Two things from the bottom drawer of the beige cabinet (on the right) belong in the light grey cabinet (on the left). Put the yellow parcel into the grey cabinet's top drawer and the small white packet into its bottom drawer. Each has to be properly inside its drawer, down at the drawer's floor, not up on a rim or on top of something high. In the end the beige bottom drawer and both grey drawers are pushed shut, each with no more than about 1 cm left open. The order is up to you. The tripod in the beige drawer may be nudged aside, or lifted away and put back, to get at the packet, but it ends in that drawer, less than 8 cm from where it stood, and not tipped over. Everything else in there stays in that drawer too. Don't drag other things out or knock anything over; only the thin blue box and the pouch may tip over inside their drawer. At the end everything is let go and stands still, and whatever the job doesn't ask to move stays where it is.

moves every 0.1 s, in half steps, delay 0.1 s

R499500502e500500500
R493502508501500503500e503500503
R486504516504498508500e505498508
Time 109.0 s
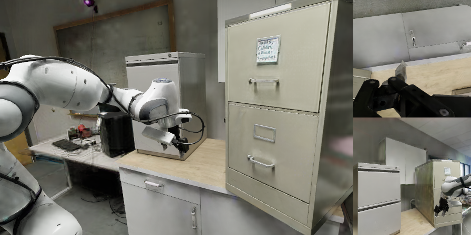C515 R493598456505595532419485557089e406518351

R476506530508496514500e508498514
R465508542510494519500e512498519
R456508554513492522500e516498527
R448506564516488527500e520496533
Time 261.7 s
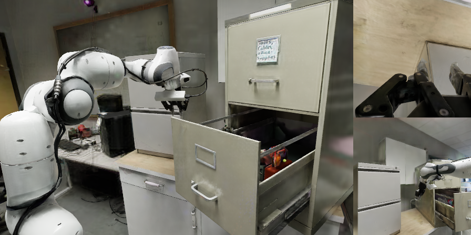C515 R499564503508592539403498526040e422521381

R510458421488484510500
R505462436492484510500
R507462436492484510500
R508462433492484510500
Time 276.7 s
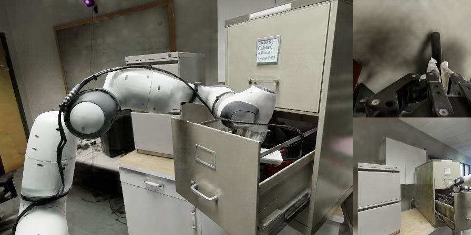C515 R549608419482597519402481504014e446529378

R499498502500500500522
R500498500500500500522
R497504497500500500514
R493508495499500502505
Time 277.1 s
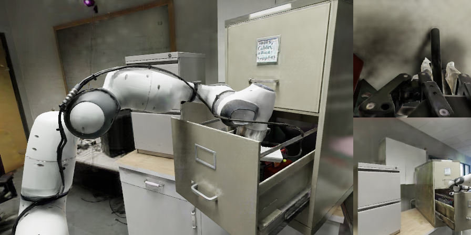C515 R550607420483597519402482504033e446529378

R493510495
R493510497
R494508498
R496506499
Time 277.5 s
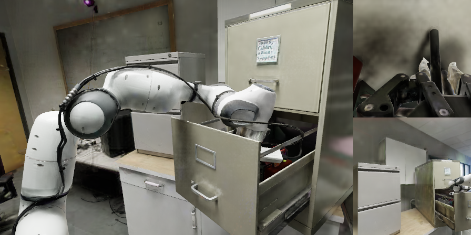C515 R550608419482596519402481504036e446529378

hold
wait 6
R503490499
R506480496
R507470494
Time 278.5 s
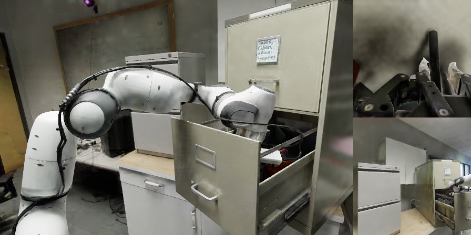C515 R549608419481596519402480504036e446529378

R507464492
R505456487493500495500
R501452481488500491500
R496444477480500486500
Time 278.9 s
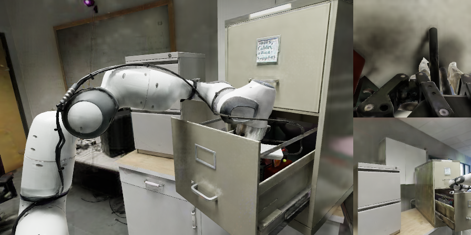C515 R550604419484597519402483503036e445528378

R490440475475502482500
R482428479472504483500
R477420481476506485500
R473412481477506487500
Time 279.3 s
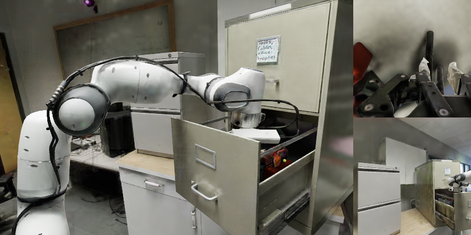C515 R549595417492599510400491502036e440525376

R469406480480508490500
R465388480491516490500
R463372484500524487500
R458356487512532485500
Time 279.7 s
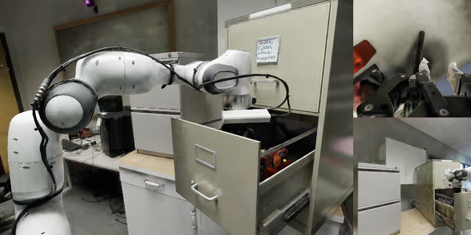C515 R545581416498600505400498504036e434522373

R450348486521536484500
R439348486525540486500
R432354488530540488500
R419368489534542489500
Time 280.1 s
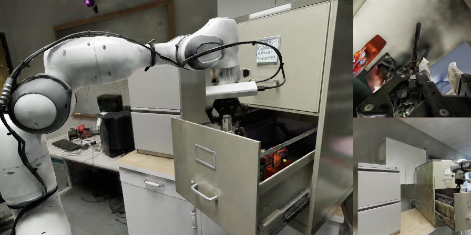C515 R540558414509598515402506519036e424519366

R411382488536542490500
R405412486534540489500
R407434487532538488500
R415456488528534489500
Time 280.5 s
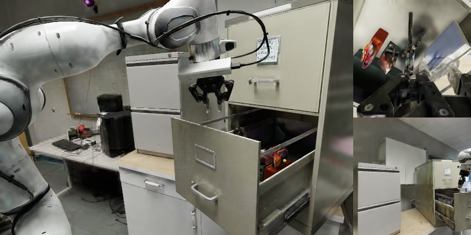C515 R528539411519594528408507538036e410518355

R413480482525534490500
R413496476523534489500
R413506470521534489500
R410520466520534486500
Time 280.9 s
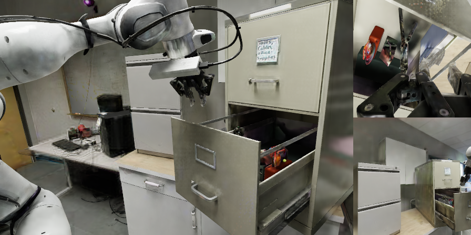C515 R515534408527589538414505550036e394521344

R411532465518536485500
R410542462518536485500
R435536469511530487500
R444550473511530487500e386566490
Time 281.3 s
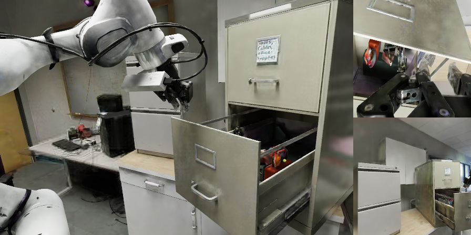C515 R502537404536583543421502561036e376528335

R451560476511532487500e387572500
R451574476513536488500
R462558482510528491500
R479564494512526492500
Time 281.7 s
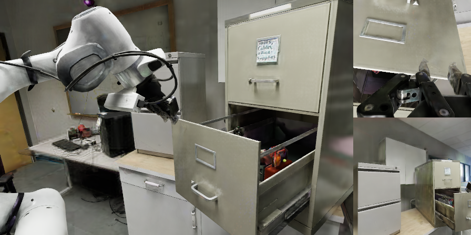C515 R494545401545579543429502570036e362538332

R498570506512524492500
R512578515512524492500
R513560511508520495500
R521546512506516496500
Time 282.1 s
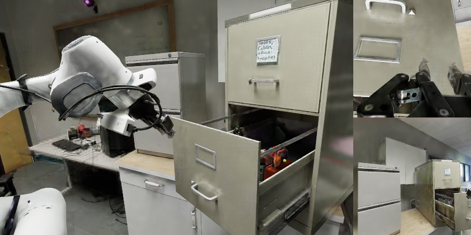C515 R493556402550575543434501575036e354545332

R527530512503514497500
R533522514503512497500e504478536
R534516513503512499500
R536512511500510500500
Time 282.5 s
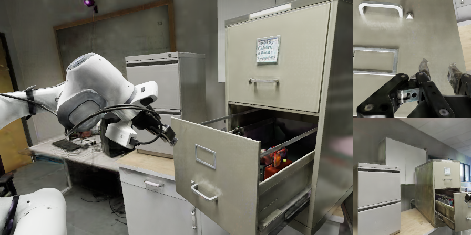C515 R494562405552573544436500577036e353545332

R537510510498510499500
R535508509498508499500
R534506511498508499500
R533506510500508500500
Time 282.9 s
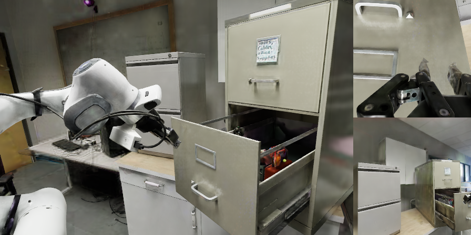C515 R497565406553573543437500578036e354543334

R533504510500508500500
R531504509500506500500
R527500508498506499500
R523498507498506499500
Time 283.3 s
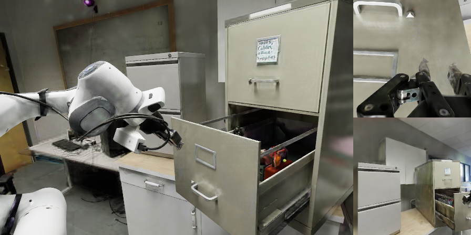C515 R499567407553573543437499578036e356541334

R519494505
R518492503
R516492502
R516492502
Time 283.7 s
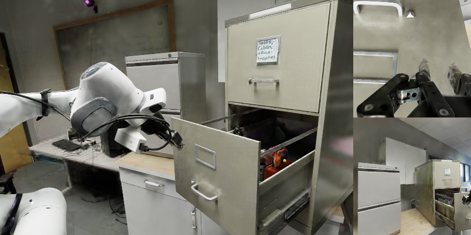C515 R499567408553573543437500578036e357541335

R516492502
R513494499
R511494500
R506494500
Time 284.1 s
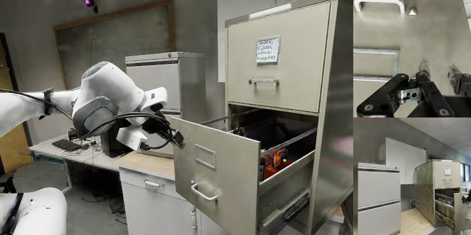C515 R501567408554573541439501579036e357540337

R502496501
hold
hold
R496500500
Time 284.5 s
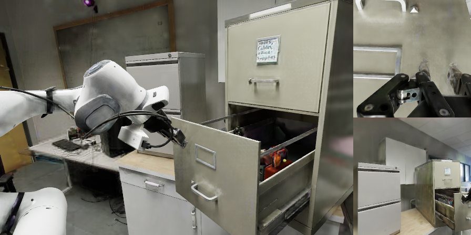C515 R502566408554573541440500580036e358538338

R496500500
R496500500
R496500500
R496500500
R496500500
R496500500
R502500505
R507500509
R514500514
R521500518
R528500523
R531500525
R536500528
R543500533
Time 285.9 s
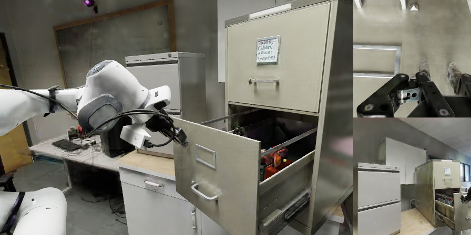C515 R503566409554573541440500580036e359537339

R560500546
R575500556
R594500569
R609500579
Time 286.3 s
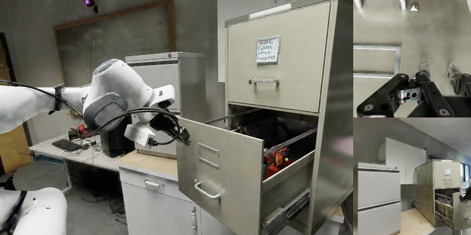C515 R506566411554574540440500580036e363534340

R607500578
R612500582
R614500583
R606500578
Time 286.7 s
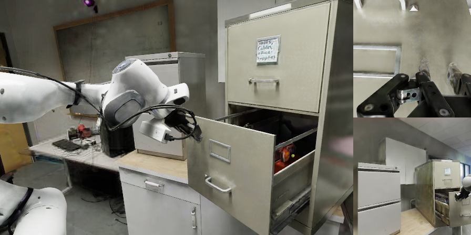C515 R517566419554574540440500580036e374526345

R607500578
R610502582
R604502575
R607502578
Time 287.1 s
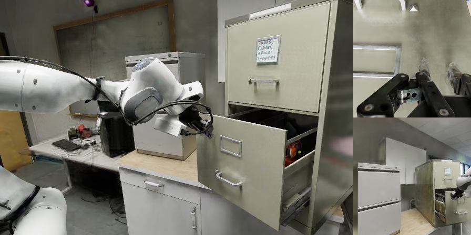C515 R527566426554574540440500580036e386521351

R612502582e617476569
R606502578
R609502579
R612502582
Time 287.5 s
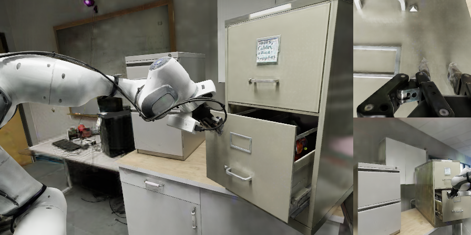C515 R537566433553574540440500580036e397518357

R606502578
R606502578
R604502575
R599502573
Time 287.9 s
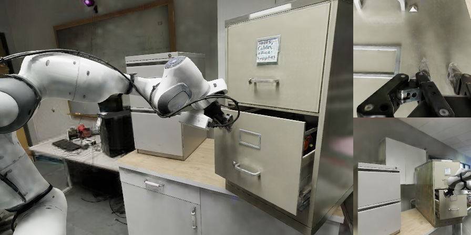C515 R547566440553575541440499580036e408517363

R596502570
R584502561
R572504553
R562504546498498495500
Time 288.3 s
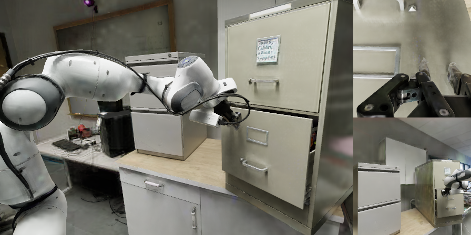C515 R556566447553574542440498580036e417518367

R556504540498498495500
R552504539
R551504536
R544504531
